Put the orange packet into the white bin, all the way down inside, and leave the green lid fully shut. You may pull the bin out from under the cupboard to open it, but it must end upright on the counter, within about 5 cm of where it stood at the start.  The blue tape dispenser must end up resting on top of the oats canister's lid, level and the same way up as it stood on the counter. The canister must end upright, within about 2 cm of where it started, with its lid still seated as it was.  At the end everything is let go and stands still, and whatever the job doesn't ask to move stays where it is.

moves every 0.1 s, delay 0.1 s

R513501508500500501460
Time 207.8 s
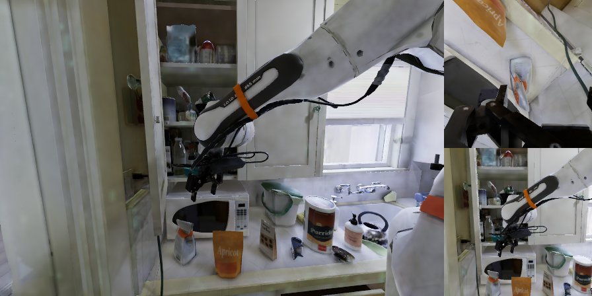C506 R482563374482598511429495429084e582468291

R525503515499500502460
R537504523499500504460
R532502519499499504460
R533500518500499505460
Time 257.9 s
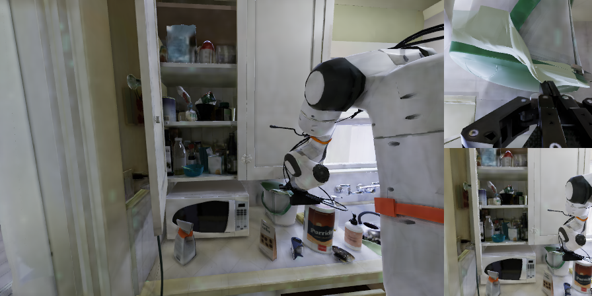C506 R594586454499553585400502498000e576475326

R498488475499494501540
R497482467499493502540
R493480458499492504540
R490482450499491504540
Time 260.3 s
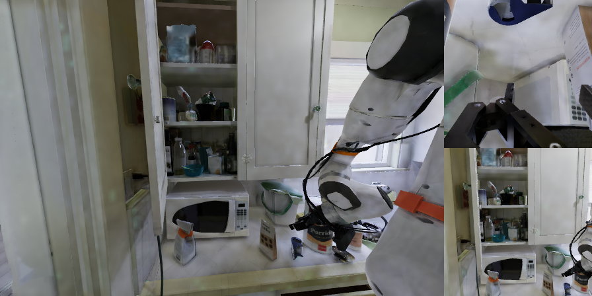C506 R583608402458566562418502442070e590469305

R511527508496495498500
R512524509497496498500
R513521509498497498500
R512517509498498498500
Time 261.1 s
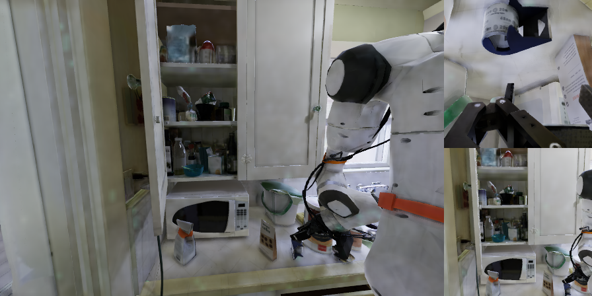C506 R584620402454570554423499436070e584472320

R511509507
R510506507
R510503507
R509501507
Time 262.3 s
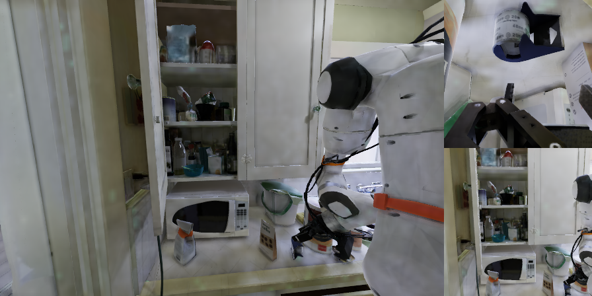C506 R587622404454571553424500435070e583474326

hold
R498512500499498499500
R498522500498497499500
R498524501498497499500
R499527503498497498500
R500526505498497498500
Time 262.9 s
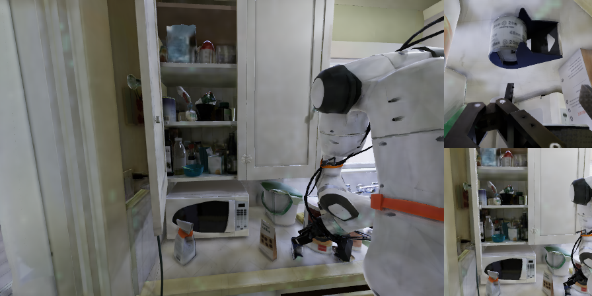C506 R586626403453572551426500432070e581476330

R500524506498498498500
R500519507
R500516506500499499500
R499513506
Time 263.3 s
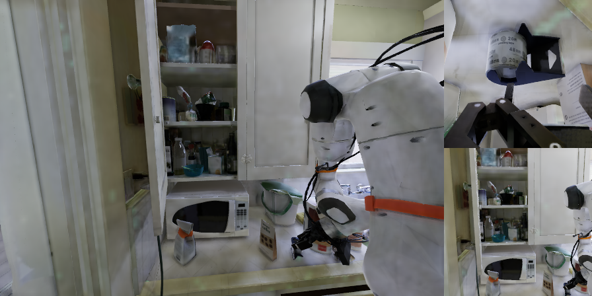C506 R586632404452574547429499429070e579480337

R499512506500500499500
R499512506500500499500e489510514
R499511506e488510513
R498510505500500499500
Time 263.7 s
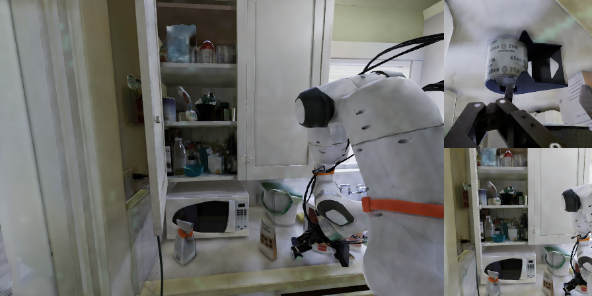C506 R585635404451574546431499428070e577482340

R499508504
R499505504
R499502505
R499500504
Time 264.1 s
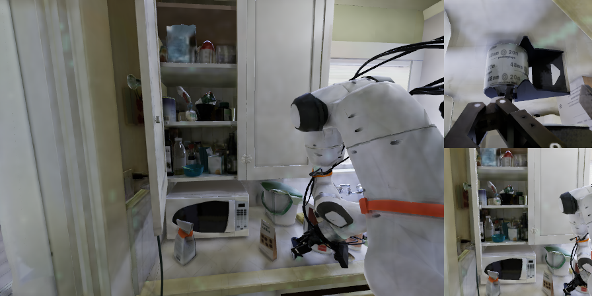C506 R585638404450575544432498427070e576484343

R499500504
R498500503
hold
hold
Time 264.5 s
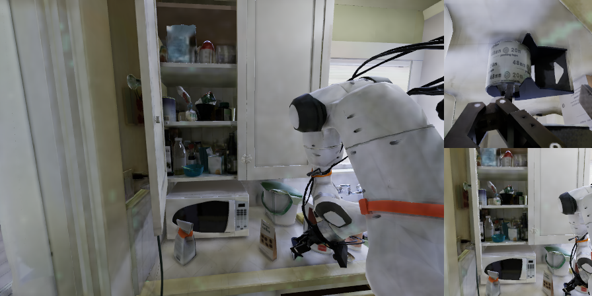C506 R585637405451574546431499428070e575484343

hold
hold
hold
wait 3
R501500499500500499460
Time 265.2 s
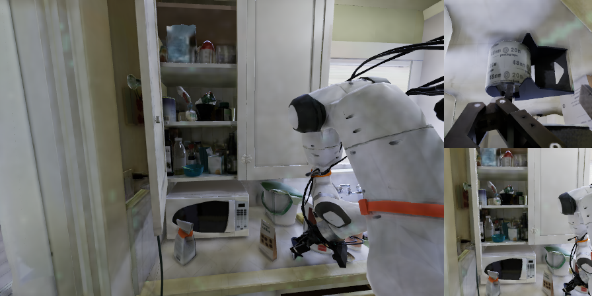C506 R585638406452574546431499428070e574484343

R501500499500500499460
R501500499500500499460
R500500499500500500460
R500500499500500500460
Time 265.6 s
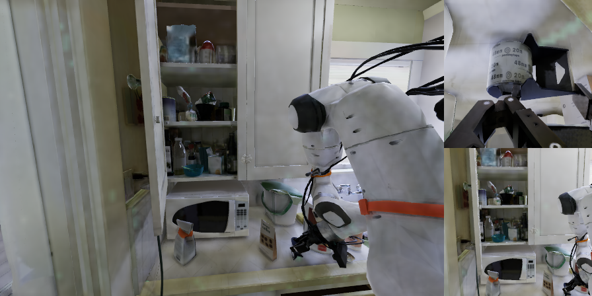C506 R585638406452574546431500428058e574484343

R500500499500500500460
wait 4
R496483496
R491466492
R486443491
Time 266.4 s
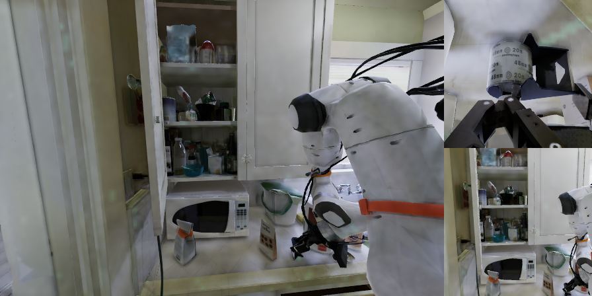C506 R586637405453575546431501428058e575483341

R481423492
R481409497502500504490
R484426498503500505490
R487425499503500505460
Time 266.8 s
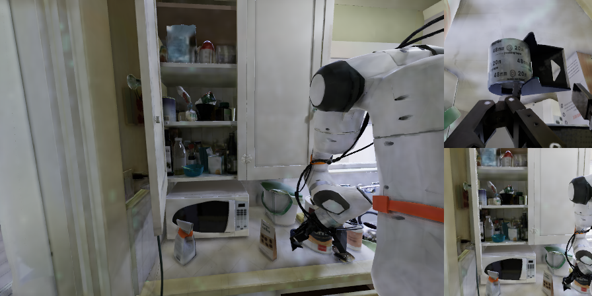C506 R583621405455577545432502427052e581474324

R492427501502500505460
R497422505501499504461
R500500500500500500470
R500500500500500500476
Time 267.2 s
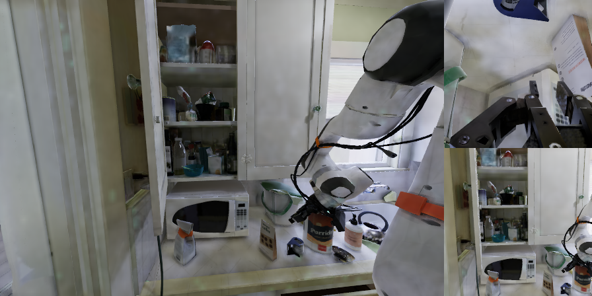C506 R582602407452575546432502426019e590469305

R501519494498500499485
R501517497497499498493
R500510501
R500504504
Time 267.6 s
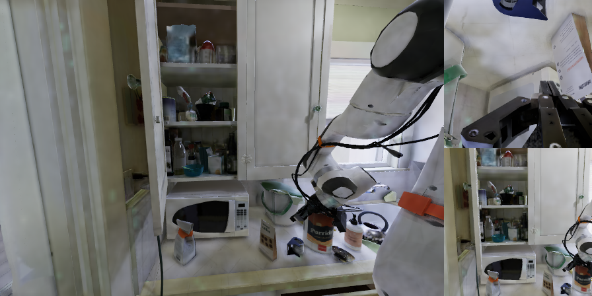C506 R582604406453575546432502427000e591469303

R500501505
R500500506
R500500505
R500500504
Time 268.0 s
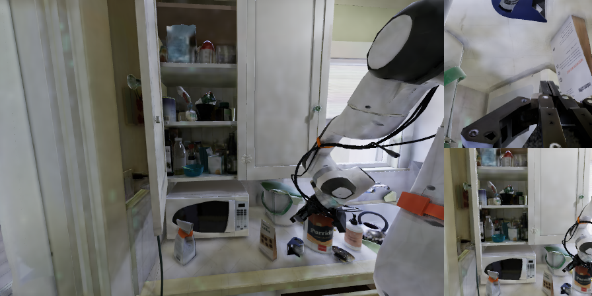C506 R582604406453576545432502426000e591469304

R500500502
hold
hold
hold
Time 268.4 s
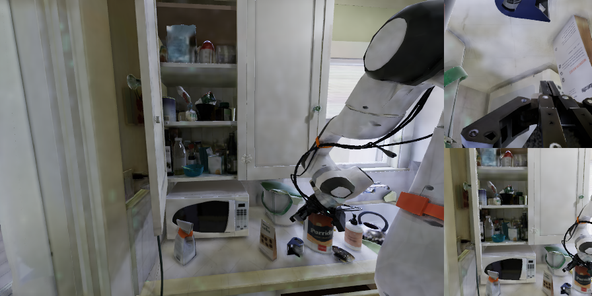C506 R582605407453576545432503426000e591469305

hold
hold
R496514496500501506540
R493528492500502511540
R494542489499502514540
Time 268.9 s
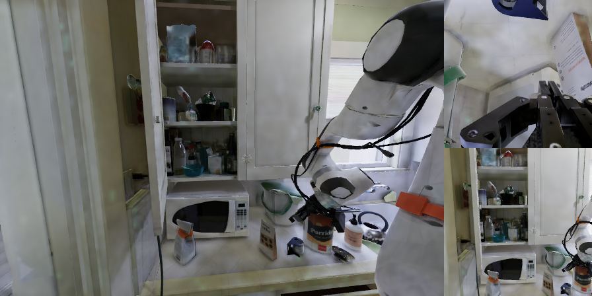C506 R581605406451574546432500427006e590470307

R499537491499501510540
R504540489497502509540
R507541487496505510540
R508541485496506511538
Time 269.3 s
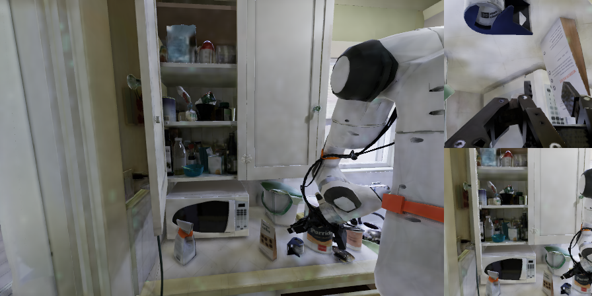C506 R579615403442567547430490429039e585472319

R523533481492511507530
R535524478487514502522
R528511485490511500513
R528502490490515498505
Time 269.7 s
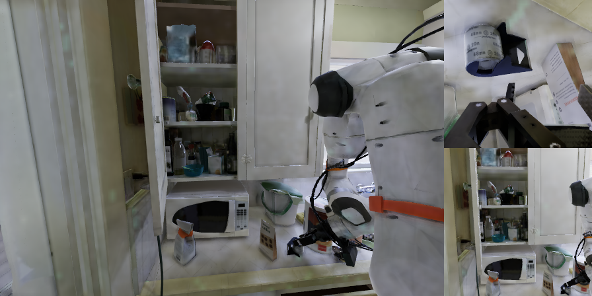C506 R585625398443567547425481437071e581476330

R529499490489517495500
R526505497495520491500
R520508504501520490500
R508509501503514492500
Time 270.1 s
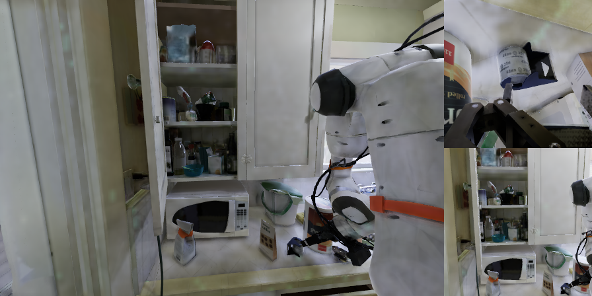C506 R596627398457574552414483453073e582476329

R500514499503508493500
R498516500503504493500
R498517502502503494500
R497517502502502495500
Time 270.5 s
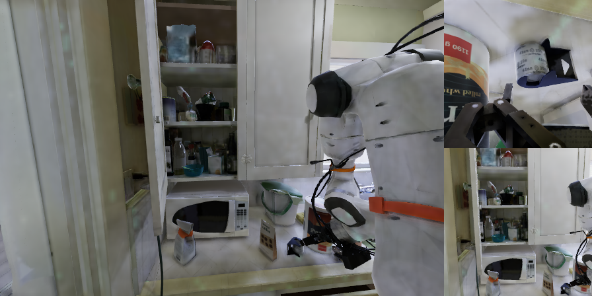C506 R597629401468573561408491462073e579477331

R497515503502501496500
R497513504502500496500
R497512504502500497500
R496512504502501497500
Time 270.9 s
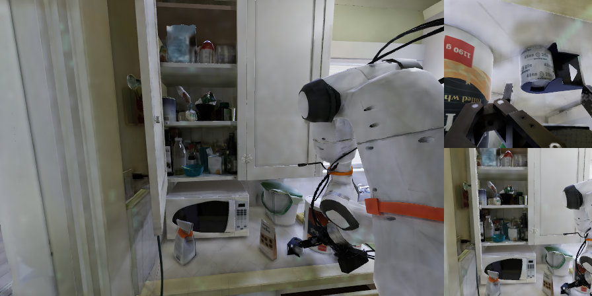C506 R597632403472572563407496463073e576479335

R496511503502501497500e483510514
R496510500e485508510
R496508497
R498506496
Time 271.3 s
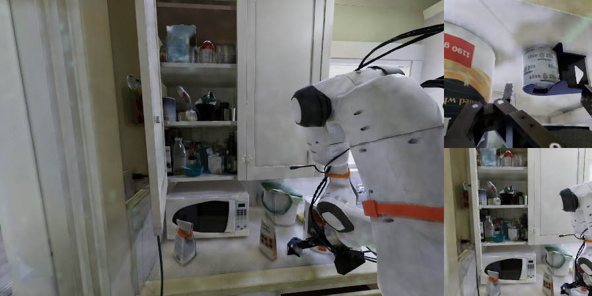C506 R596634405475571566407500464073e573481338

R500503496
R500502496
R500501496
R499502496
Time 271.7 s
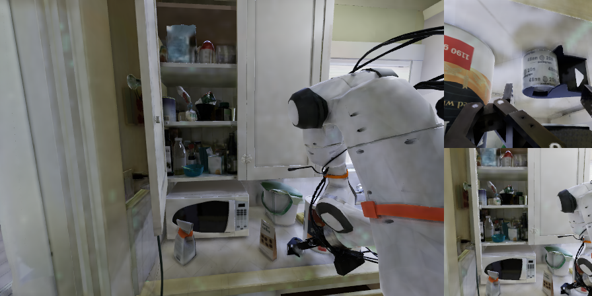C506 R596634405475571565407500464073e572482339

R498502496
R498501496
R498501496
R498500498
hold
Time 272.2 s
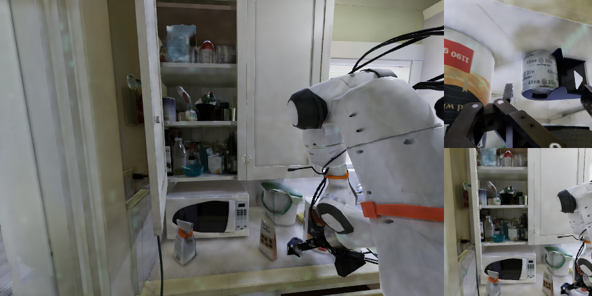C506 R596635404475572565407500464073e572482339

hold
hold
R496506507503499502500
R493512512506499503500
R494514511505499502500
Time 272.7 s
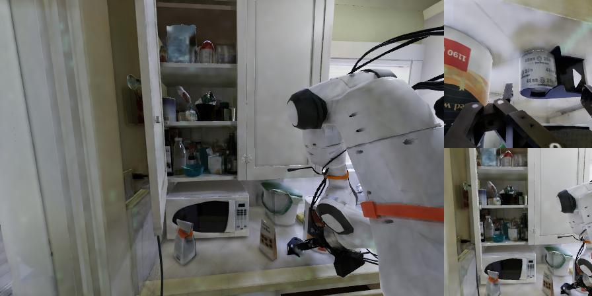C506 R595635405474570567407500464073e571483340

R497519510504499502500e478526528
R499519511504499502500e476529529
R500518512505499502500
R500517510503499501500
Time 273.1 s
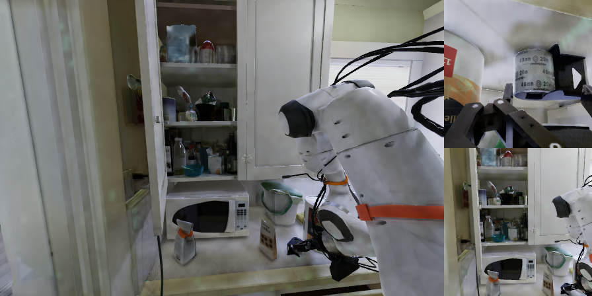C506 R593637408471564571407499463073e567487345

R500515509503499501500e475528522
R499513509503498502500e475529520
R498513509504498503500
R499514508503499503500
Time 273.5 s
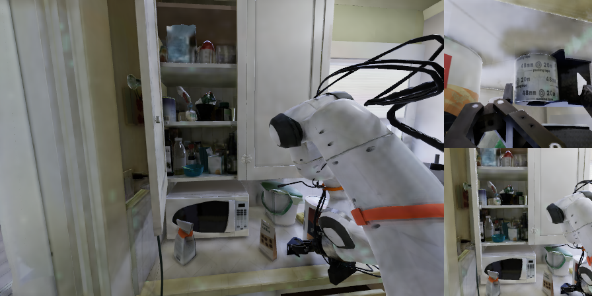C506 R592640410469559574408499462073e562494351

R500515508503499504500e477534520
R499513507502500503500e477531516
R499512504
R499510503498500502500
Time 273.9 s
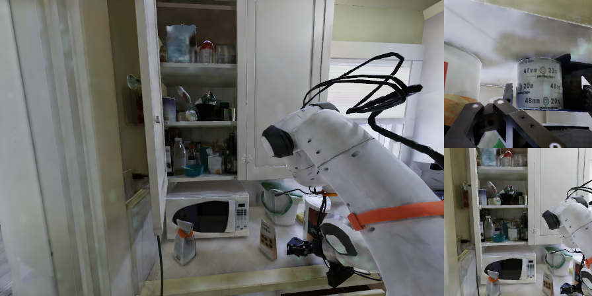C506 R592642412467554577408500461073e558500355

R499507503498500503500
R501504503498500503500
R501503502498501503500
R501503501
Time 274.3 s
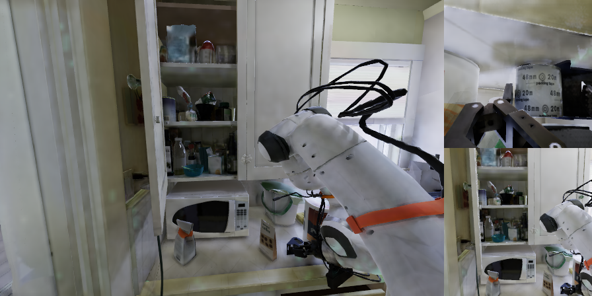C506 R592643412467554577408500461073e555503356

R499503500
R498502500
R498501499
R498501499
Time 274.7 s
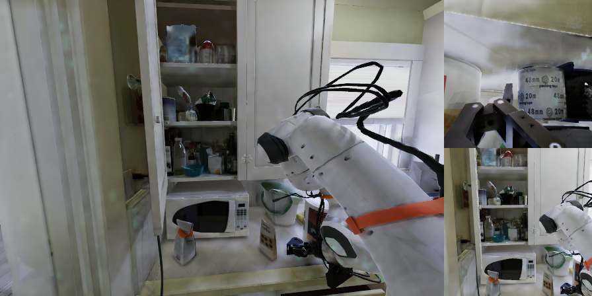C506 R592644413467554577408498462073e555504356

hold
hold
hold
R500499499500499500460
R500499499500499500460
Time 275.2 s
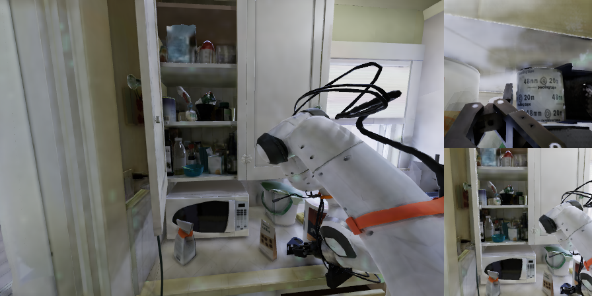C506 R591644412466555576408497461072e554504356

R500499500500500500460
R500499500500500500460
R500500500500500500460
R500500500500500500460
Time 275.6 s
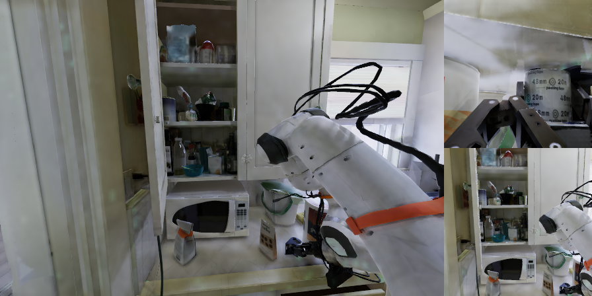C506 R592644412466555576408497461050e554504356

R500500500500500500460
R500500500500500500460
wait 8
R503488489500498500490
R506476478500496500490
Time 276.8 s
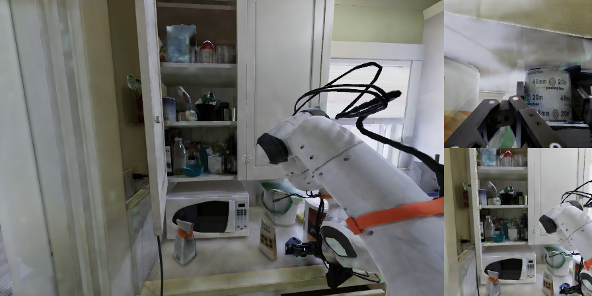C506 R592644412465555576408497460050e555504356

R514460466501494500490e503473479
R520446460502493500490e505466473
R527441459503491501490
R531441460504490502490
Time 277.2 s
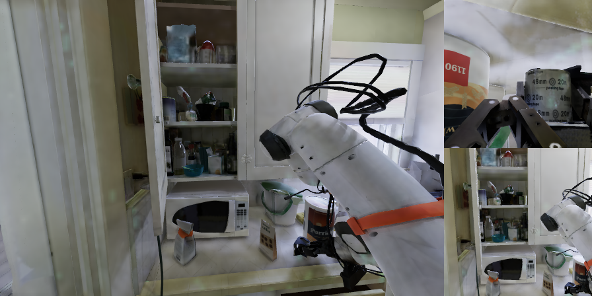C506 R598636403460557572412497453050e556499354

R537443467504490502490
R544444473505490501490e524488497
R547444482505490501490e526492501
R550445489505489501490
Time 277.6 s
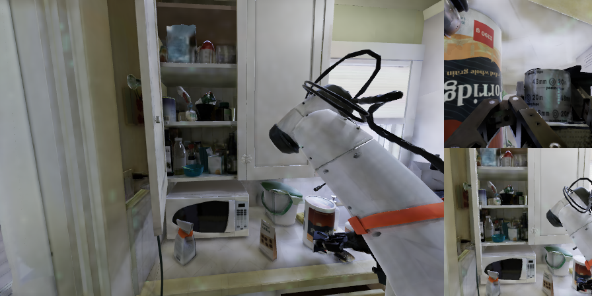C506 R610619392451555567418495443050e562493350

R552445496503489500490
R552444501502489499490
R549442508501489499490
R545440514500489500490e527489491
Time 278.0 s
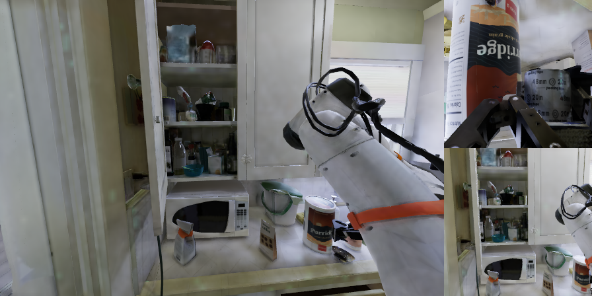C506 R625603389444553563424497435050e571491350

R537438526500489501490e524487488
R531436535501490501490
R516439550501492502490
R503444559501493502490
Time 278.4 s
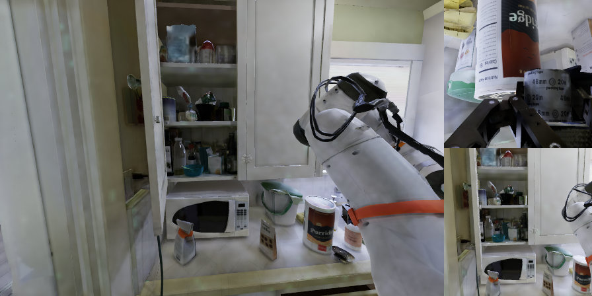C506 R637586395438554557431497428050e577489349

R489459559501495501490e496490487
R479474556501496500490e491491488
R475484552
R480490542
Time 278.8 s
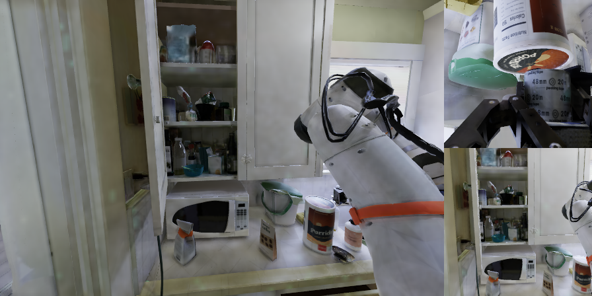C506 R636575409435555552435496424050e577487347

R484497537502502500490
R488501532503503501490
R490504529503503501490
R491504527503503501490
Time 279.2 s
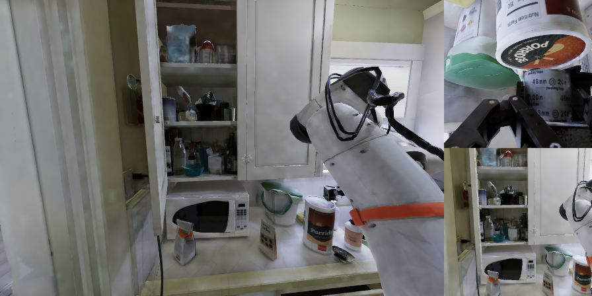C506 R631576416434556551437496423050e574487346

R492503525503503500490
R494502523503503500490
R495502521503503500490
R495503521502503500490
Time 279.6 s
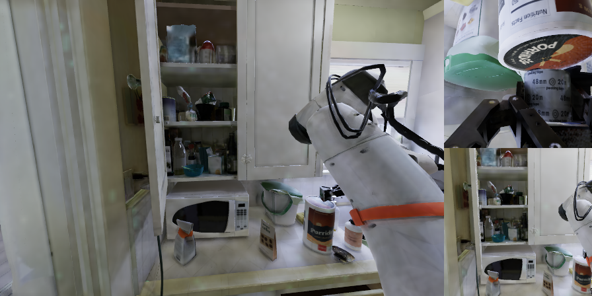C506 R629578419434555552436496423050e574487347

R494503521502503500490
R495503520502503499490e497501500
R496502518502503499490e497500500
R497500516502503500490
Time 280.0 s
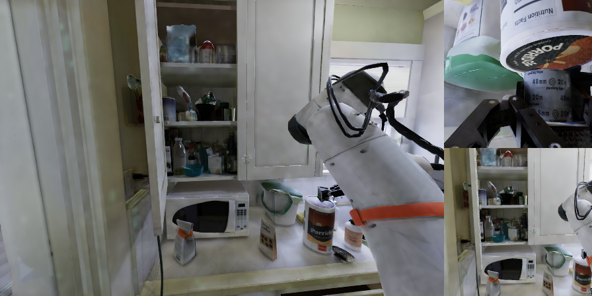C506 R628580421435555552436497423050e574488347

R497497515502503500490
R497496515502503500490
R497496515503503500490
R497496515503502501490
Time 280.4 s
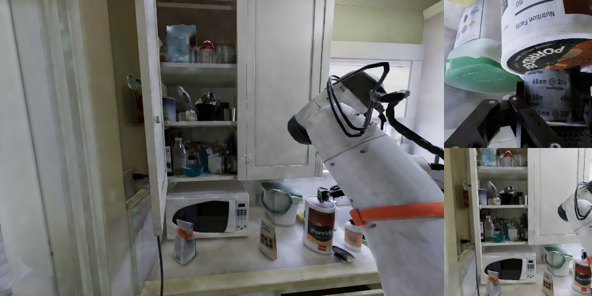C506 R628580422435556552436497424050e574488347

R497497512
R498498507
R500498504
R501498501
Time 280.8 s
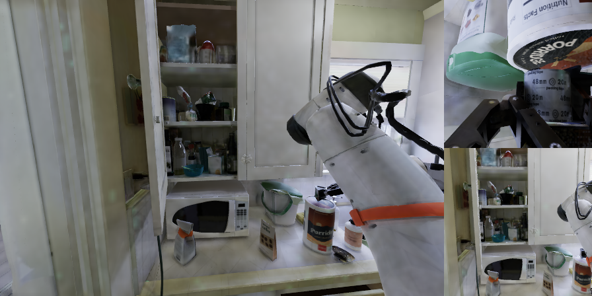C506 R627580425436554554435498424050e573488347

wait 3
R501503499
R502506499500501500490
R503509498
R503510498
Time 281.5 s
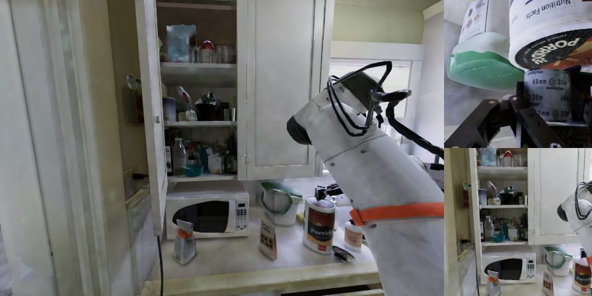C506 R627580425436555554434498425050e573488347

R503511497
R502513497
R502513496
R502512496
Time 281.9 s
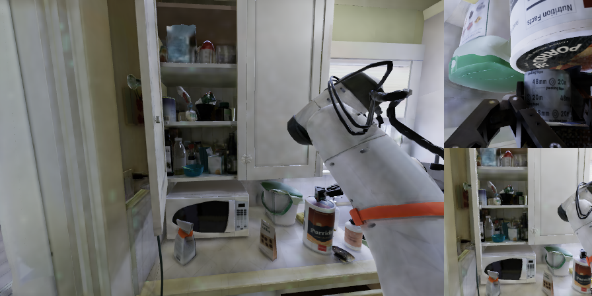C506 R627582426436554555434497425050e574488348

R502510496
R503509496
R503508496
R503508496
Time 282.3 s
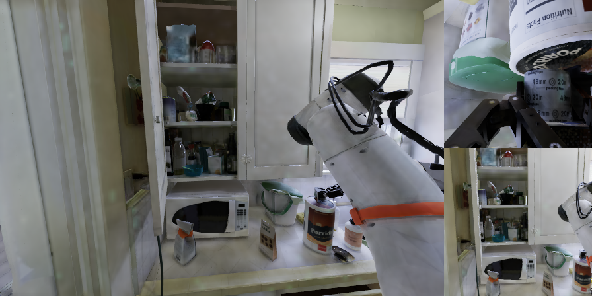C506 R627582426436554555433497426050e574488348

R502508496
R502508496
R501506497
R500503498
hold
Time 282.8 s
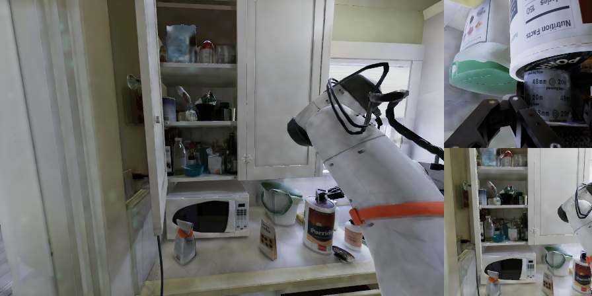C506 R628584425437554555433498426050e574489349

hold
hold
R499500499499500500523
R499500499499500500523
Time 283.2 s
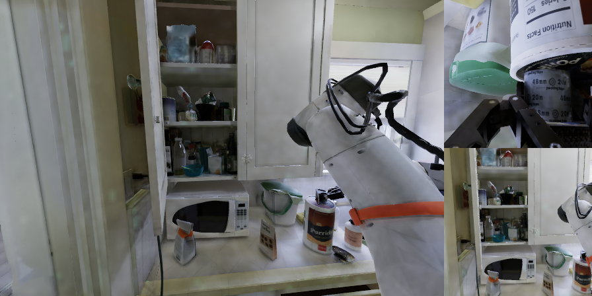C506 R628584425437554555433498425050e574489349

R499500499499500500523
R499500499500500500517
R499498500500500501509
R499497500
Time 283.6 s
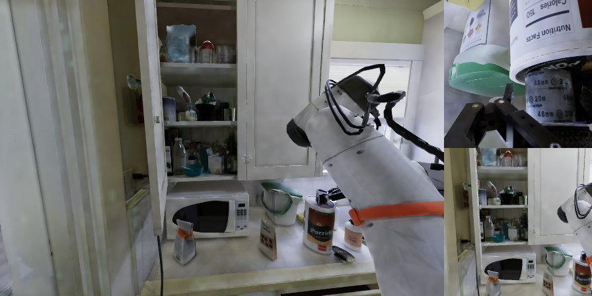C506 R628585425437555555433498425073e574490349

R499497500
R500498500
R500498500
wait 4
R513485489
R526470478
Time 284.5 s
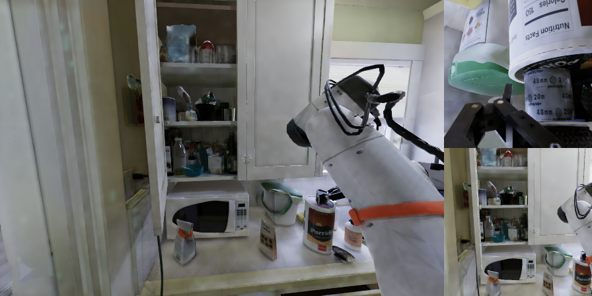C506 R628584425437554555434498425073e574489349

R537458467
R543451461
R531463471e523481477
R517477483e518484481
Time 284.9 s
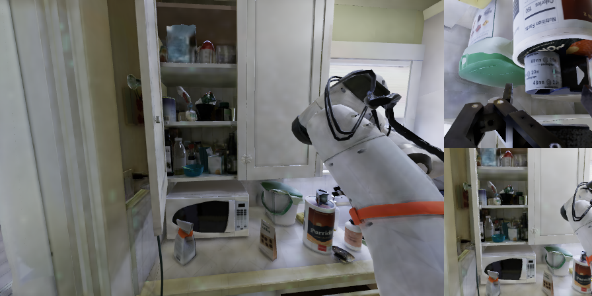C506 R638574416438554556432499426073e577487347

R504490493
R498497498498498501500
R498500500497498500500
R498501500497498500500
